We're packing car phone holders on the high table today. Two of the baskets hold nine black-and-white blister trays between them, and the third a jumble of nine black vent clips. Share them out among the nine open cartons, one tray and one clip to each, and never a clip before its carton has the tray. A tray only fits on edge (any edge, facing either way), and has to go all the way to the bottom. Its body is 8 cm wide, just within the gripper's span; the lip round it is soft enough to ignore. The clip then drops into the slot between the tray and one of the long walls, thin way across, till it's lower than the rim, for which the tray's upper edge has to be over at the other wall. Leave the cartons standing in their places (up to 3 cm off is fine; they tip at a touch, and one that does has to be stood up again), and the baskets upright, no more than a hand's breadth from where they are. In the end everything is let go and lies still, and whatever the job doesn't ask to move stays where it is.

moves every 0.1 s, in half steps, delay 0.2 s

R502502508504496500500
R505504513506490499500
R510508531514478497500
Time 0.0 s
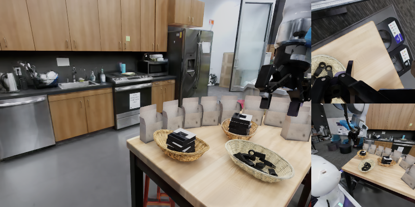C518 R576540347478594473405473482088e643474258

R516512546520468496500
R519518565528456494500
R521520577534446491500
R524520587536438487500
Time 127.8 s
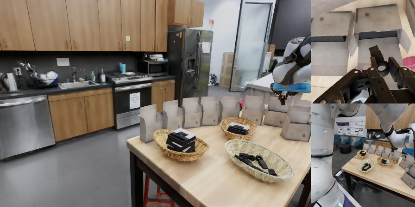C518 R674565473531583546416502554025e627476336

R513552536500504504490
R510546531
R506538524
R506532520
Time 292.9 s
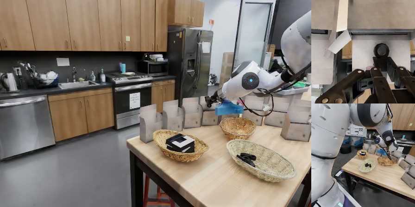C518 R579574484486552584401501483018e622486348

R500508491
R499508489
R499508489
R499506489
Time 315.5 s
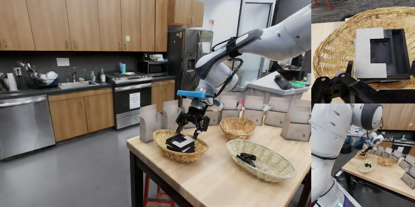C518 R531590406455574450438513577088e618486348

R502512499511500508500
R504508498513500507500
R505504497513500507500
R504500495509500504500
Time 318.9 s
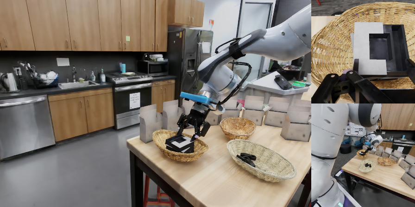C518 R531591406450575458438503578072e619482344

R516430526528490492490
R523428538543484486490
R530434547553480481490
R535440554562476476490
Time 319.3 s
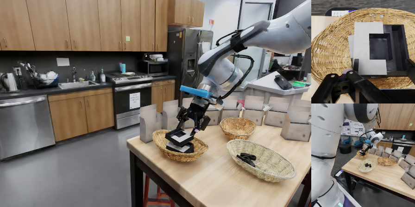C518 R531582411453582467434492575072e617478338

R537446557567474473490
R540448562569470472490
R539448565569468472490
R542446570567464473490
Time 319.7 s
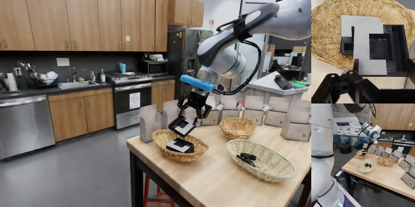C518 R535573420465593492424477561072e615472328

R542446575565462474490
R542444579565460472490
R544444583564460471490
R544444583562460467490
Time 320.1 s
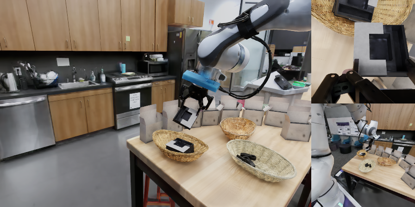C518 R539566430474595516413470540072e613470322

R543444584561460465490
R542450587561460465490
R538456588560458468490
R538472588556458470490
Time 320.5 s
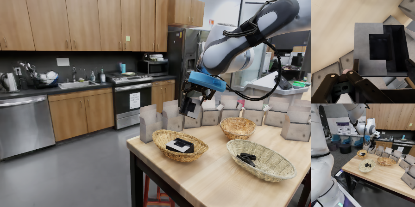C518 R545558442483589542404476512072e613468319

R536484589556458473490
R529498584548462479490
R520510580542466485490
R509516563528474489490
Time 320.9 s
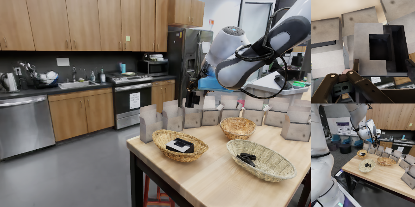C518 R552554454484575564401492485072e615469321

R500514555521482493490
R490504544512490498490
R485498535509496500490
R486496528
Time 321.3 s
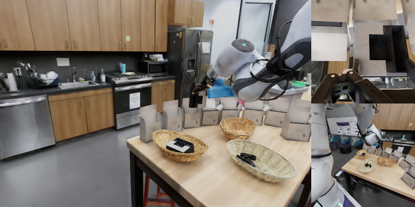C518 R555557460479568571404500472072e617471326

R488496524
R491498525
R493498524
R496500522
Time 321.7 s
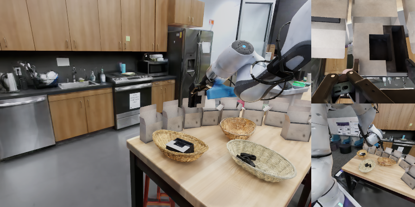C518 R554556460479567572404500472072e617472328

R498502517
R498504510
R499502503
hold
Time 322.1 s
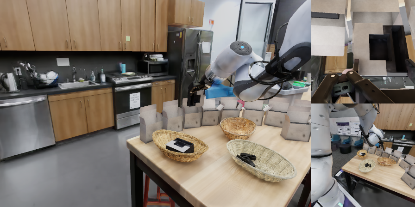C518 R553556463478566572404499472072e617473330

R503498496
R504498498
R505498497
R505498497
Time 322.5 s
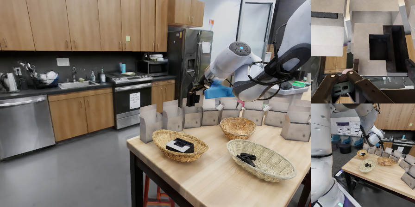C518 R553556463478566572404499472072e617473330

R503498496
R503498496
R503496496
R503496496
R503498496
R501498497
R500500496
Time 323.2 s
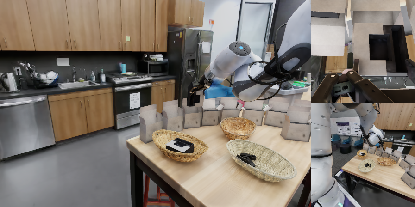C518 R553556464479566572404500472072e617473330

R500502496
R500502496
R500504496
R496508509
R491514521
R483524541
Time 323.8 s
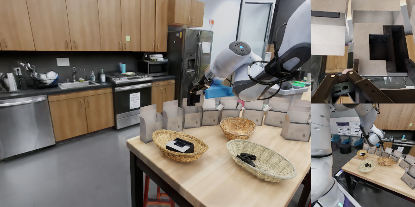C518 R554556463480566572404500473072e617473331

R474534562500496500490
R473544564
R477552558
R483556545
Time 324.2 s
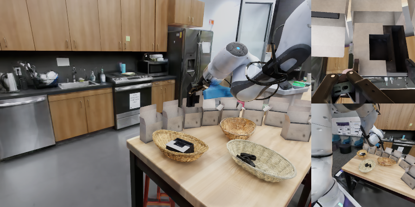C518 R552559466480567572404501473072e616475333

R488556536499498503490
R487552527
R489548522
R490546519499496503490
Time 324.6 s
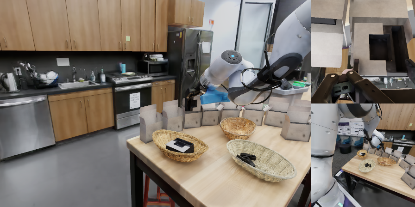C518 R552566469481568571404501472072e616479339

R489544517
R490544515497496504490
R491544514497496504490
R496542514497496504490
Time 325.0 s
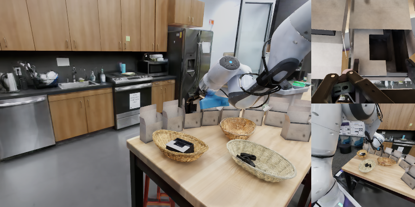C518 R552572470482568571404502473072e615481342

R499540514497496504490
R497530515497496504490
R497526515497494504490
R498524513497494504490
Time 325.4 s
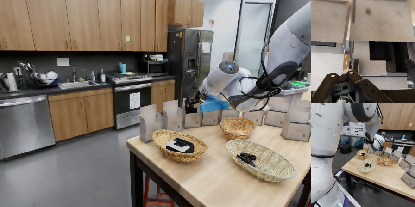C518 R553577469482570569404502473072e615482344

R500524513497494504490
R500524509497494504490
R500524504497494504490
R497522504497494504490
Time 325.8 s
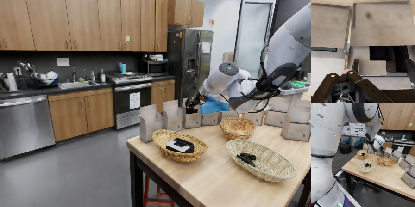C518 R554579469483571569404502474072e615482344

R496520500497494504490
R494518497497494504490
R495516498497494504490
R495516498497494504490
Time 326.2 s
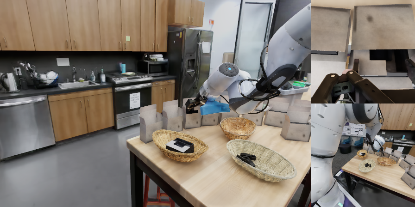C518 R554580469483571568403502474072e615483345

R495514498497494504490
R495514498497494504490
R496514500497494504490
R496512502499494503490
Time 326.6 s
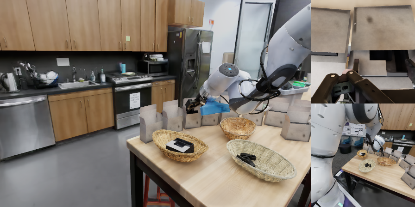C518 R554580469482571568404501473072e615483345

R499510503
R500504504
R498500505
R498496505
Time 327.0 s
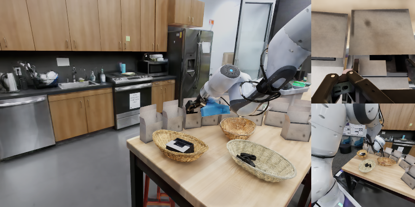C518 R554582468480572567404500472072e615483346

R497496506
R498496505
R497498504
hold
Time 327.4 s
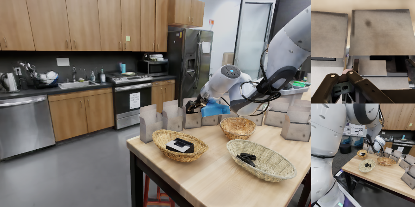C518 R553582469480572567404500471072e615484346

hold
hold
hold
R497500499500500500514
R499500498500500500510
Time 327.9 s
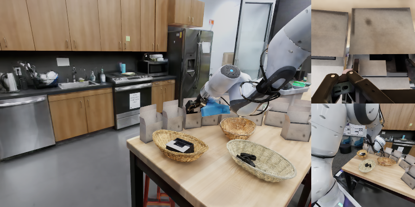C518 R553582469480571567404500471072e615484346

R500500500500500500510
hold
hold
hold
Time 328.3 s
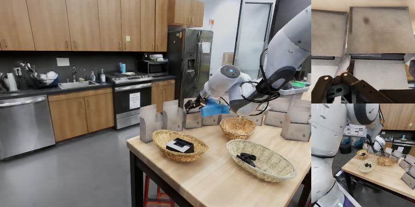C518 R553582469480571567404500471082e615484346

hold
hold
hold
hold
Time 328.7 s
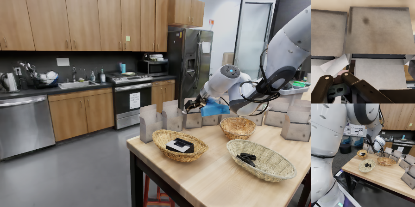C518 R553582469480571567404500471082e615484346

hold
hold
hold
hold
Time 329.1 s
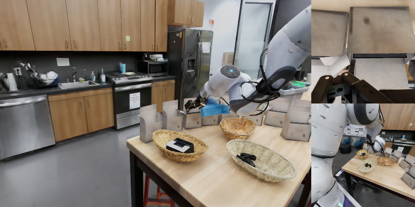C518 R553582469480571567404500471082e615484346

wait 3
R502492495
R503484489
R507468476498502501500
R511452462496502502500
R522446439489510508485
R530448416483516511485
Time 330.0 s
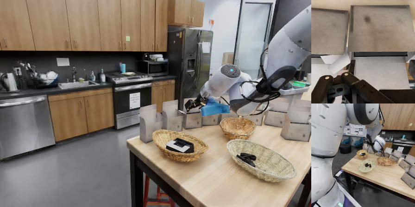C518 R553579469479571567404499471082e616482344

R542466391472526515488
R552484377465532519500
R562508362456540519500
R569524357451546519500
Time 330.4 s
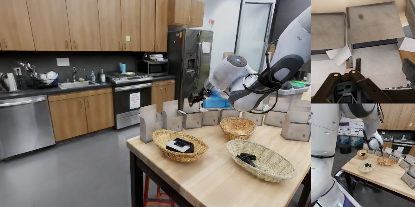C518 R556572461477575562403485482067e619476336

R573534352450550517500
R574538354449552516500
R572538355450556513500
R571534358451556510500
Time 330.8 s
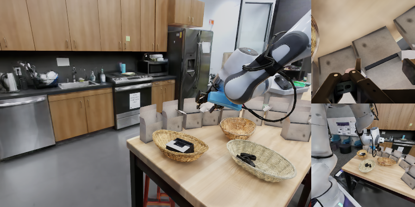C518 R564576443477586545407468515067e618469321

R569530361452558508500
R569526366452560508500
R568526368454564507500
R567524371454568507500
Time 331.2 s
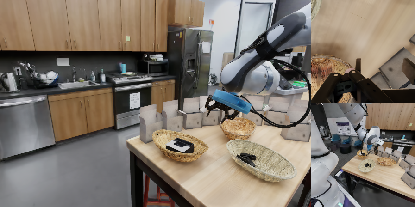C518 R571580428481593530416469543067e612466310

R564524370454570504500e465498417
R562522369454570502500e468500424
R556522372454570499500
R550520373456568499500
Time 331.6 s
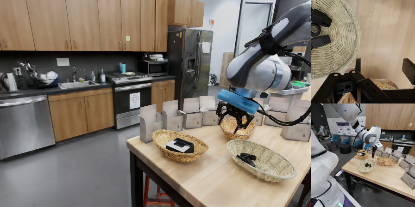C518 R581584412485598513435481573067e608466301

R541518385462562497500
R536514397466556496500
R528510417473544496500
R521506434480536497500
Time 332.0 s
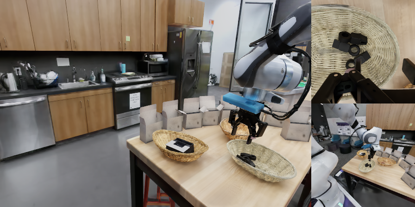C518 R588588397488599497459498591067e606466296

R514502454486526499500
R506500465491518500500
R501498472494512501500
R500498475494510501500
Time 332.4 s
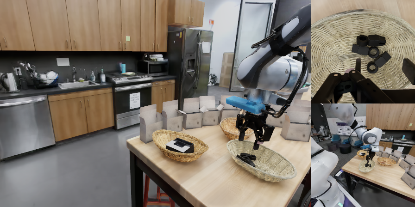C518 R590589392489599491469505595067e604466294

R498498476496510500500
R498498476496510500500
R500498479498508501500
R501498486
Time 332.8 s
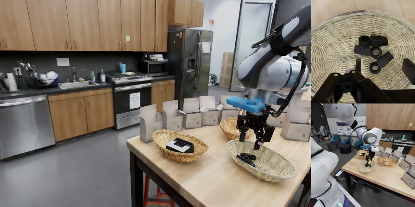C518 R590589391488599490471506596067e604466293

R501500493
hold
hold
R496502502
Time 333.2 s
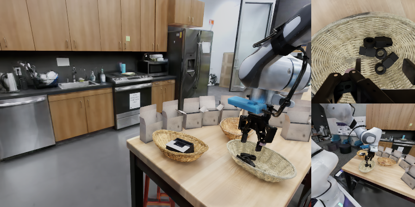C518 R591588389488599490474506596067e602466290

R496502502
R496502502
R496502502
R496502502
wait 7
R500500504
R500498504
R500498504
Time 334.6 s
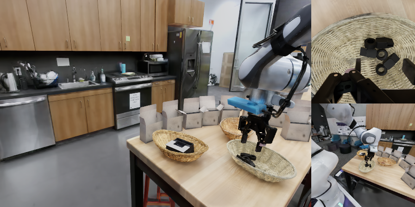C518 R590589389488599490473507596067e602466291

R494508501
R487520498
R481530494501498497500
R480536492
R484536491
R490532490
R496524493
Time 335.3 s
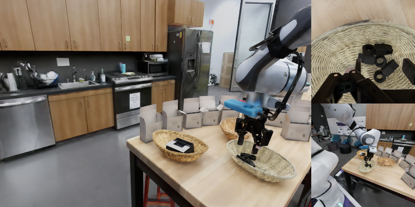C518 R586592388488599490472507596067e603466293

R499522494
R499522494
R498522492
R497524490
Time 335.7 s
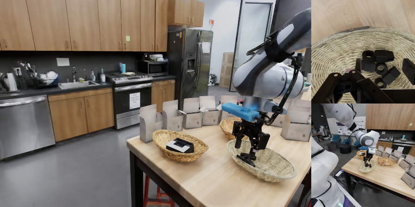C518 R585595388488599489472507596067e604466295

R500520491502502495500
R503514494502502495500
R506510494502500495500
R510508497
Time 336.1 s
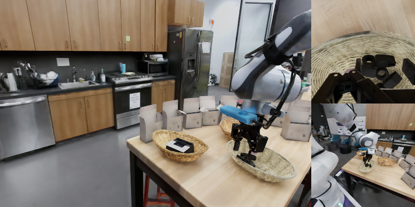C518 R583597387488599489472507596067e604466296

R510508497
R510508497
R510506497
R510504497
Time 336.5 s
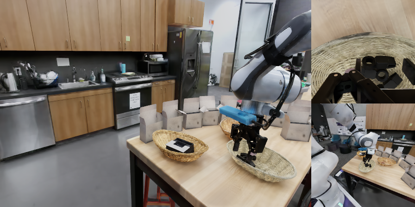C518 R583597387488599490473507596067e604466296

R506502499
hold
hold
hold
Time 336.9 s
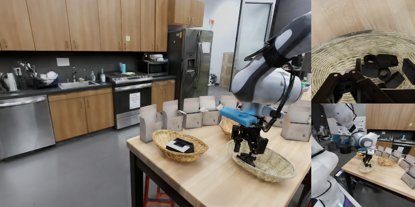C518 R584598387490599490473507596067e604466296

hold
R499506498
R499512498
R497516499
R497520499
R497522499
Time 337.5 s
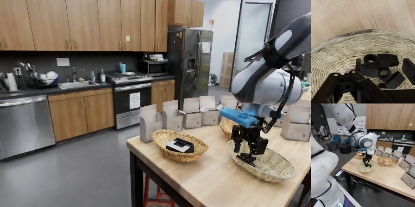C518 R584599387490599491472506596067e604466297

R497522499
R497516499
R498512501
R498506501
